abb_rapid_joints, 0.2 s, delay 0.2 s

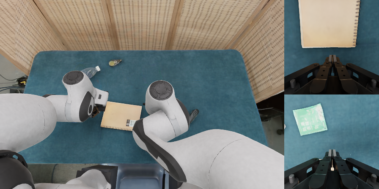R joints 9 -9 25 -156 5 149 78, 340 -31 130, 2 -1 -100, -100 5 -2, 1. L joints 1 -2 2 -160 1 153 50, 360 267 74, -8 0 -100, -100 5 8, 1. Camera 150 15 867, 37 2 -93, 7 -100 0
T_ROB_R: MoveAbsJ [9.3,-8.6,25.0,-155.6,5.0,148.6,78.0], vmax, fine, tool0;
T_ROB_R: g_MoveTo 1.1;
T_ROB_L: MoveAbsJ [1.0,-2.0,1.7,-159.8,0.7,153.2,50.1], vmax, fine, tool0;
T_ROB_L: g_MoveTo 1.1;

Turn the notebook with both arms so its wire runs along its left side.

T_ROB_R: MoveAbsJ [9.9,7.6,25.9,-149.9,-7.9,156.4,91.5], vmax, fine, tool0;
T_ROB_R: g_MoveTo 0.4;
T_ROB_L: MoveAbsJ [1.0,-1.1,2.1,-159.1,0.5,153.4,51.5], vmax, fine, tool0;
T_ROB_L: g_MoveTo 0.0;
